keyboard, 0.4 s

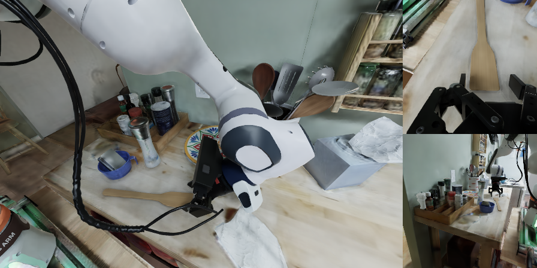R -76 427 278, -74 66 11, 15 0 99, 73. Camera 448, -5 59 81, 100 8 0

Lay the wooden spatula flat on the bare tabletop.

> d6 r97 s1 x1
